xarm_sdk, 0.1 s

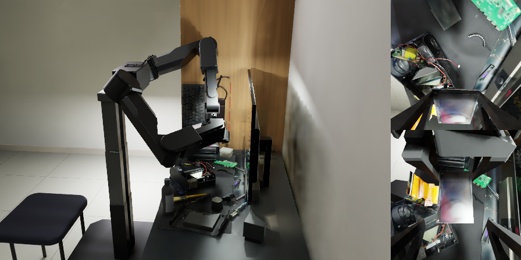R 394 -49 219, -10 66 -74, 99 15 0, 83. L 380 41 196, 2 -18 -98, 99 15 0, 60. Camera 477 -1704 884, -10 93 -34, 99 10 0
right.set_servo_cartesian([394.1, -49.2, 219.4, -180.0, -42.2, 98.3])
right.set_gripper_position(703)
left.set_servo_cartesian([380.1, 40.9, 195.6, -179.7, 10.3, 98.6])
left.set_gripper_position(510)

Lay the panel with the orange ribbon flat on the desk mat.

right.set_servo_cartesian([390.7, -37.7, 197.9, -177.7, -41.9, 96.3])
right.set_gripper_position(702)
left.set_servo_cartesian([380.0, 41.0, 195.6, -179.6, 10.3, 98.6])
left.set_gripper_position(426)
